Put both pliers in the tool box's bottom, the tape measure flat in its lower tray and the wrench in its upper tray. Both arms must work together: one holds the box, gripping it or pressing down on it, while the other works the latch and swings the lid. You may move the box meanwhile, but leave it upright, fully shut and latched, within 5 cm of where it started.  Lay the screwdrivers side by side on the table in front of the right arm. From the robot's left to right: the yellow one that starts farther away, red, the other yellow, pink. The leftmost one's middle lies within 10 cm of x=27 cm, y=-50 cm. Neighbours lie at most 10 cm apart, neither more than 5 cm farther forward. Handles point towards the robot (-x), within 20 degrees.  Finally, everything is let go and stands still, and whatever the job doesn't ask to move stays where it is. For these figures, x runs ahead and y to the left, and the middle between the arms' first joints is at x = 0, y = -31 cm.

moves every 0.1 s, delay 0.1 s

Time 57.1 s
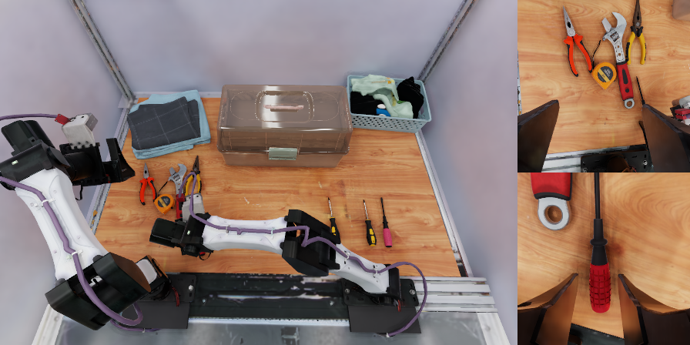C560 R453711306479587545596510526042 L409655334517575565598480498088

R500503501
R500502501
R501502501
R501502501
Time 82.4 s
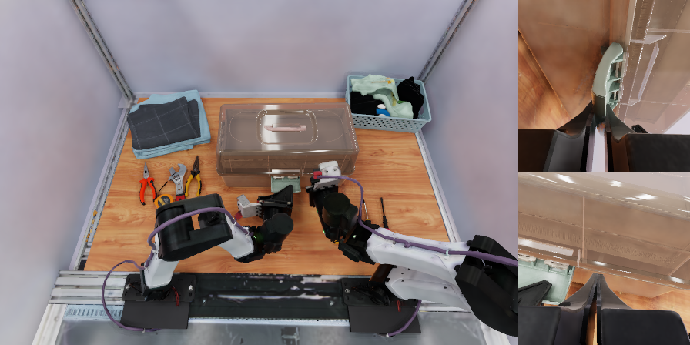C560 R538677345484514598598491518000 L522692343512514598504401513009

R499458506512504513500
R497466506510502511500
R496476505507501508500
R496487503504500505500
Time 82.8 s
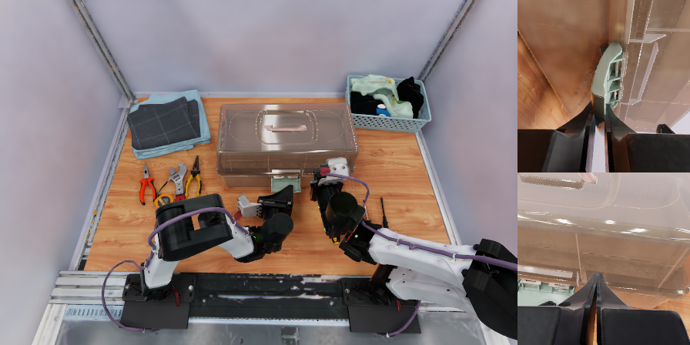C560 R539667347487503599599499513000 L522692343512514598505401513009

R498495501
R498500500
R498503500
R498504500
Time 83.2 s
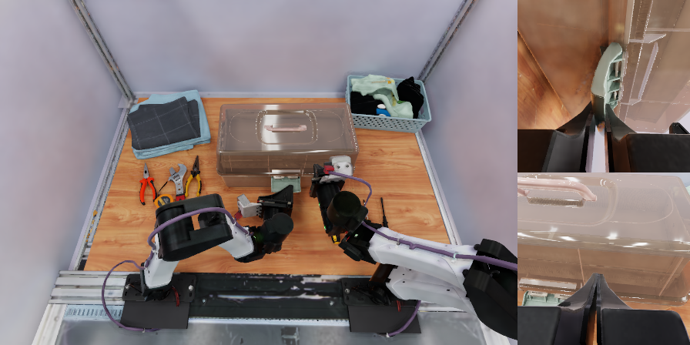C560 R538665347487501599599502512000 L522692343512514598505401513009

R498504500
R498503500
R499502499
R499501499
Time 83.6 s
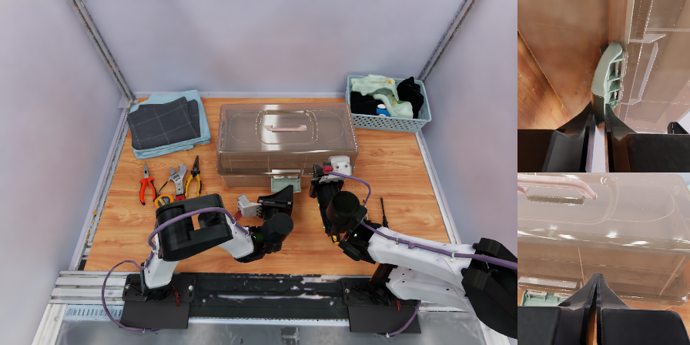C560 R538666347487501599599501513000 L522692343512514598505401513009

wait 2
R496500505500498500500
R493498510501496501500
R493499518500497500500
R495500523
R501498522 L502501499
R505497518 L503503497500500498491
